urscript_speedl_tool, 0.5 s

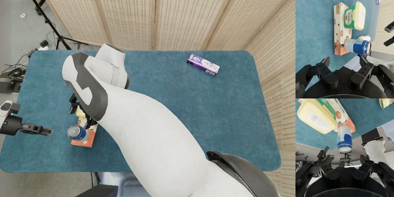R -271 633 148, -52 64 -57, 72 -3 -69, 85. L -428 709 108, 76 64 -12, 64 -77 -6, 85. Camera 839, 1 93 36, 100 -1 0

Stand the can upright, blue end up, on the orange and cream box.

halt
